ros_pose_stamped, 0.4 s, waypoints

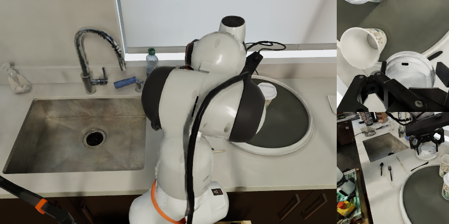R 536 -230 166, 18 -13 -97, -77 60 -22, 82. Camera -241 36 913, 65 -2 -76, -4 -100 0
pose: {position: {x: 0.5358, y: -0.2296, z: 0.1660}, orientation: {x: -0.438, y: 0.892, z: -0.099, w: 0.052}}
gripper: {position: 0.0817}

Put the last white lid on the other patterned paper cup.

pose: {position: {x: 0.5568, y: -0.2197, z: 0.1681}, orientation: {x: -0.433, y: 0.895, z: -0.092, w: 0.048}}
gripper: {position: 0.0821}
